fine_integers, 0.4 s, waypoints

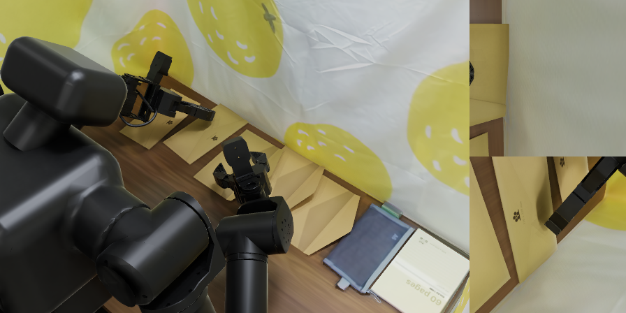R 441 -18 61, 54 67 -51, 83 -53 18, 71. L 544 159 30, 68 -40 -61, -25 -91 32, 0. Camera -218 -544 1056, 51 41 -76, 63 -78 0
44062,-1837,6138,-21037,-12967,-13237,7064,54421,15943,3037,25056,-1488,10971,0

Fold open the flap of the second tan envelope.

43326,4422,4953,-19761,-13825,-12332,6987,53980,16189,1350,25145,-1545,10983,0
